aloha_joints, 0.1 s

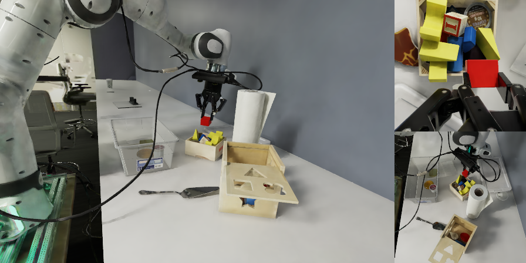R joints 8 28 2 -84 -1 102 -29, 642 108 141, -16 -2 -99, -64 77 9, 38. Camera 217 -640 351, 43 85 -31, 90 -44 4
[0.146, 0.483, 0.030, -1.460, -0.024, 1.789, -0.508, 0.43]

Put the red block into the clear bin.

[0.147, 0.480, 0.030, -1.449, -0.025, 1.767, -0.506, 0.00]
